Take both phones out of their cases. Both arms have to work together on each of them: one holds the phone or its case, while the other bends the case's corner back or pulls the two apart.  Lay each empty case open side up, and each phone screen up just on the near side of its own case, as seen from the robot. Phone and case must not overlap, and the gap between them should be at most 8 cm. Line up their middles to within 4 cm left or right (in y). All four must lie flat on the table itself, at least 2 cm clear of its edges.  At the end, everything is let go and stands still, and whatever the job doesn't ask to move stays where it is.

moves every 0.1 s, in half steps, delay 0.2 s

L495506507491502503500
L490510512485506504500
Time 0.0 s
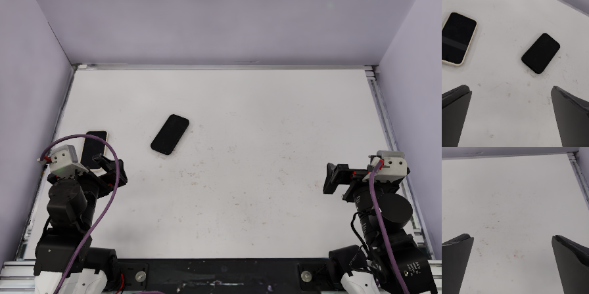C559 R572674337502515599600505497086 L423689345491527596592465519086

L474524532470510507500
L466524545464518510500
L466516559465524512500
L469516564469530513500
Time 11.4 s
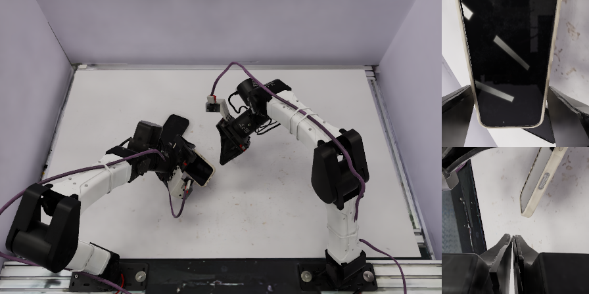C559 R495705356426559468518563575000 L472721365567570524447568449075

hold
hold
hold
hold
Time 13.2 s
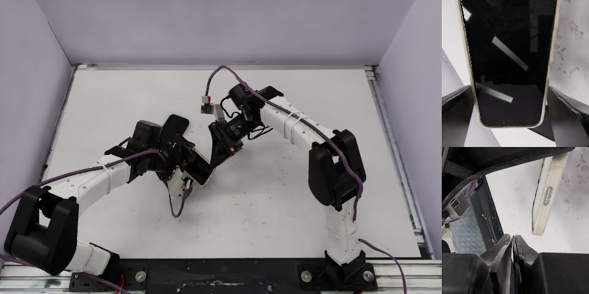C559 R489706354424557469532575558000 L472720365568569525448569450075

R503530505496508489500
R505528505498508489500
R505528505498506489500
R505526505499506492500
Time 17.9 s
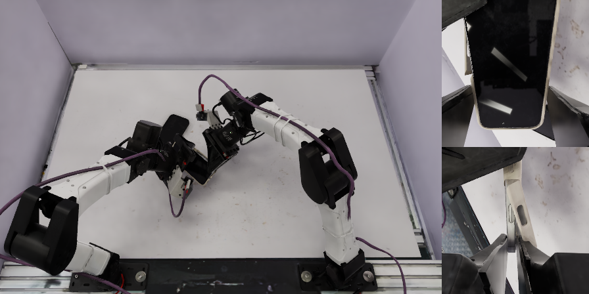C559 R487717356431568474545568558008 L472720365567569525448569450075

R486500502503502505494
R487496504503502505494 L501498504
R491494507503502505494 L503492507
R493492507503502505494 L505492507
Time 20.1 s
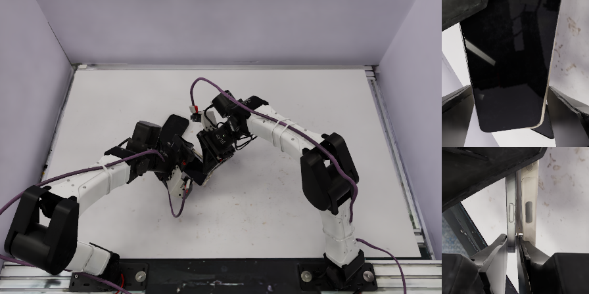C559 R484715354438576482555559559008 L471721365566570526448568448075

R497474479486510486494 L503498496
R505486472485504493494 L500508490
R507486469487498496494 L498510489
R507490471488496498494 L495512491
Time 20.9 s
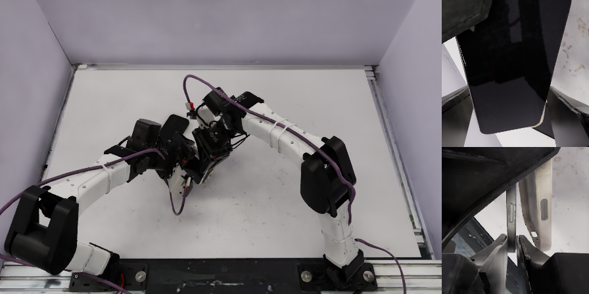C559 R483711353444582487566554553008 L472719366568568526449570450075

R513480462487482506494 L490510496
R512480464487482506494 L490510498
R512480464487482506494 L490510498
R512480464487484506494 L490510498
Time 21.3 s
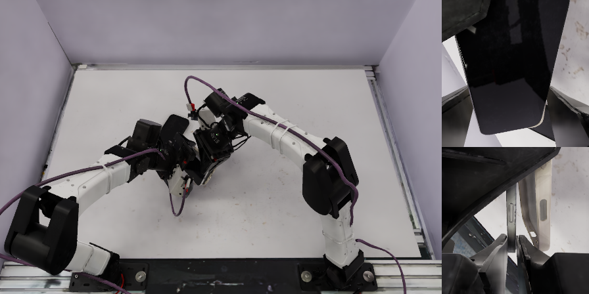C559 R484711352444582487566554553008 L472719366569568525449570450075

R512480464487484506494 L492510499
R512480464487484506494 L492510499
R510480465487486504494 L492508501
R511482469488490502494 L492508501
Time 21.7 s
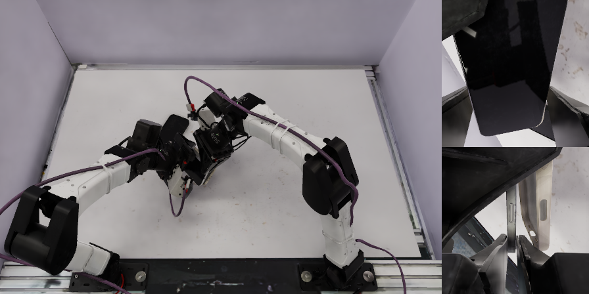C559 R484711352443581486564554554008 L472719365568569525448570451075

R510484475488494500494 L491504505
R511490482490498498494 L491504505
R512496490492500497494 L491504505
R511500496497502495494 L491504505
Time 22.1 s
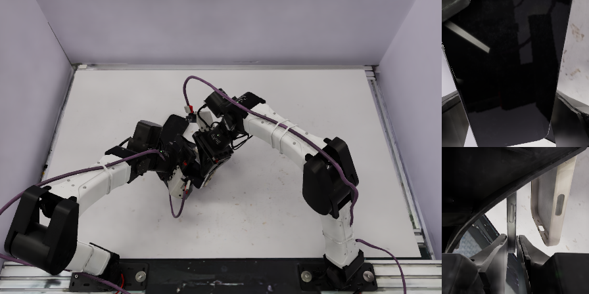C559 R484709349441579480559558556008 L473720365568569524447569451075

R509502497497502495494 L491502505
R508504501499502494494 L493502505
R506504503501504494494 L493502503
R505506505 L495502503
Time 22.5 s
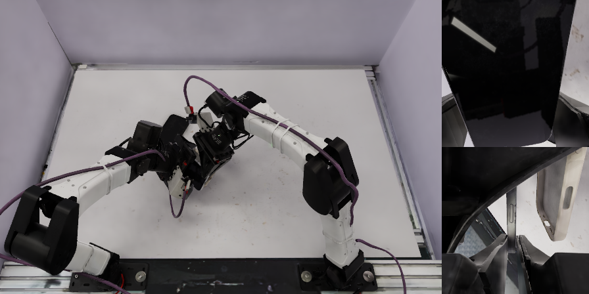C559 R484708347441578477558560555008 L473720365568569524448569450075

R503508507 L496502501
R503506507 L496502499
R503508507
R503506507
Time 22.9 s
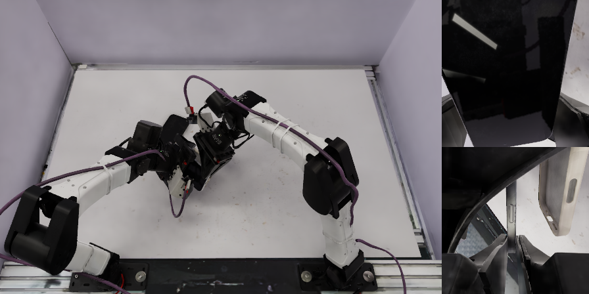C559 R484708347442578476559560554008 L472720365568569525448569450075

R503508507
R503506507
R501506506
R499504504 L501502496
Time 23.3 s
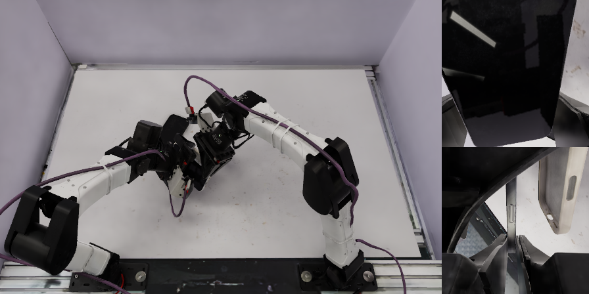C559 R485708347442578477559560554008 L472720366567569526448569450075

L501502496
hold
hold
hold
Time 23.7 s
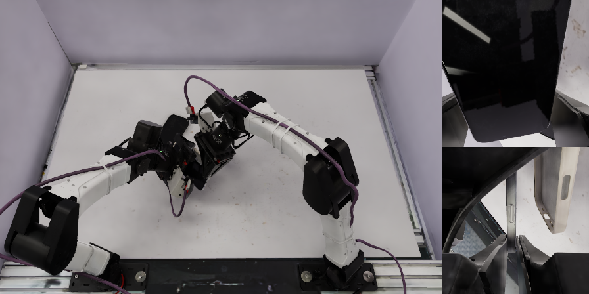C559 R485708348443580478561558554008 L472720366567569526448569450075

R509504493499496508494
R519504485498494512494
R538506468497494516494
R550506456495492519494
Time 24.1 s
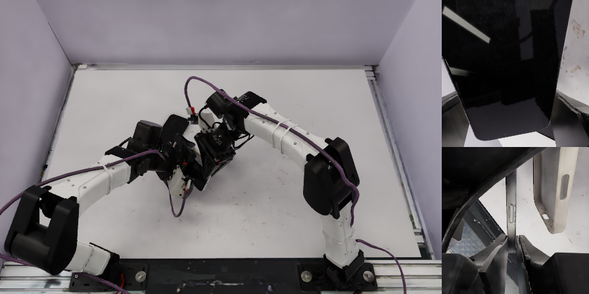C559 R486709347443579478561558554008 L472720365567570526448569450075

R561506449494490521494
R562504447494488523494 L502496502
R540500464496488524494 L502496502
R539498462498488522494 L502496502
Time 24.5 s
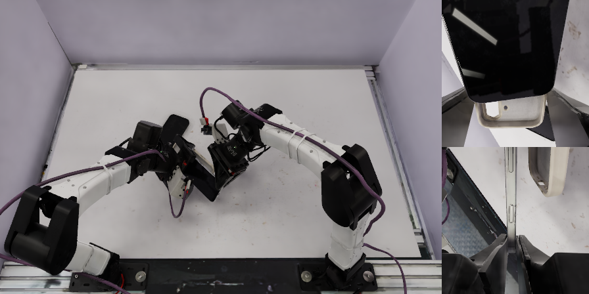C559 R495711339441577476559562553008 L472721365567570525447568449075

R540498458500490522494 L502496502
R535500459499490518494 L502496502
R530490468497500518494 L509500518494494499490
R519484481497506518494 L517502533488486502490
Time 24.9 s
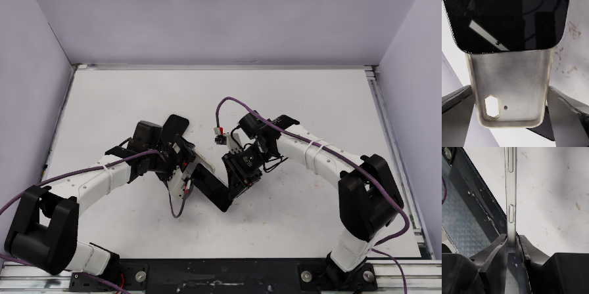C559 R503712332438574474554565554008 L472721365567570525447568449075

R509496495493518517494 L527506545477476506490
R494504509489526516494 L530514550468466511490
R478514525487534518494 L528528541459460515490
R470522532487538518494 L518536536453454516490
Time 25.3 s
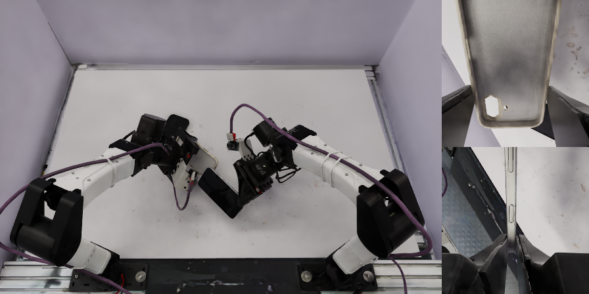C559 R508712328433571478553566552008 L475719370566570526450567446075

R464524531487538518494 L512542535450452518490
R457518527491536519494 L511544530450452520490
R454516531492538521494 L510548526450452522490
R456518533495538519494 L510550522450452522490
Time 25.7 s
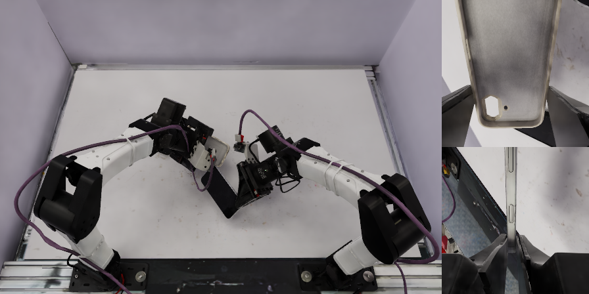C559 R506717330428568486559571538008 L481720378559577524458555428075

R458522533495540517494 L507556517450452522490
R460522536497540518494 L504560513448452522490
R460528534497542516494 L501566506448454522490
R462532534497542516494 L502568502448454522490
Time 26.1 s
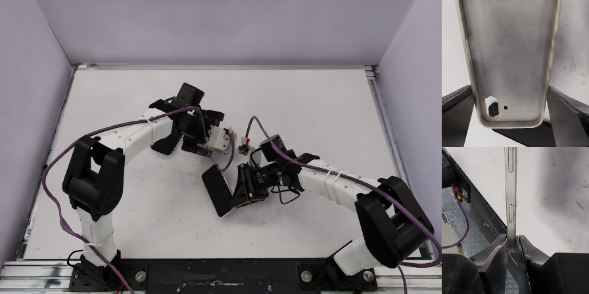C559 R503722331422563496560576523008 L486723386550584520471538412075

R462528534499542516494 L497570493447454524490
R463524536499544516494 L494568487447454524490
R470516535502534512494 L488554478460466522490
R474514534502528511494 L483548471464472518490
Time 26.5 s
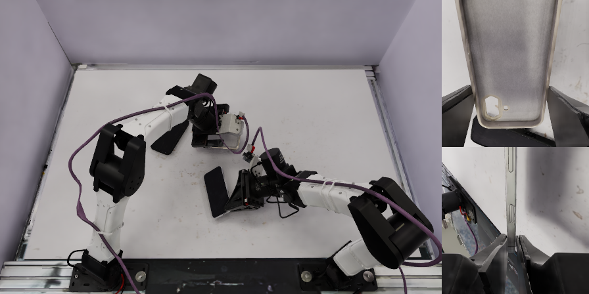C559 R500728331420559508560580509008 L489730391543590511487519403075

R478514533503524509494 L481542470469476517490
R483516528503518507494 L486540477475480514490
R486518520504512503494 L485542479482486513490
R488514520504508503494 L482542475484490513490
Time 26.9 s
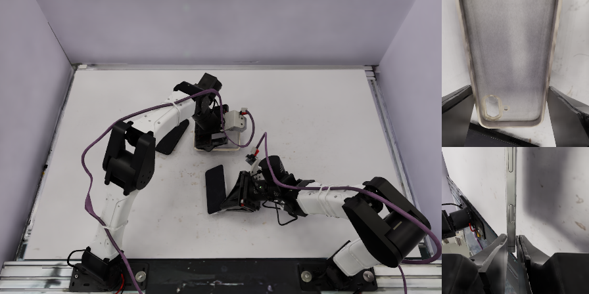C559 R498729333419556518557582500008 L489734390538592504498505400075

R491514519504506501494 L484538477486494512490
R493518515 L483540479488494512490
R493514519504502501494 L487534480488498510490
R492508523506502501494 L491528480490500509490
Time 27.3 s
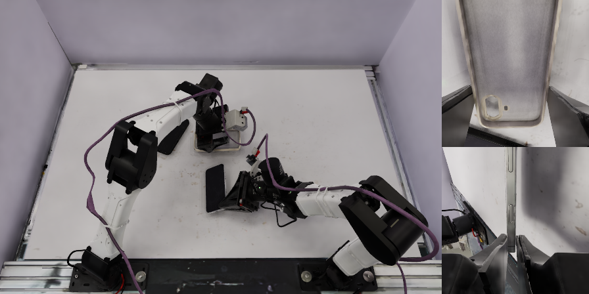C559 R497730334419555520556583498008 L489736390537593503501503400075

R492506523508500501494 L491528480490500509490
R492504523508502503494 L491528480490500509490
R492504523508500503494 L491528480488500508490
R490504521506500501494 L491528480490500509490
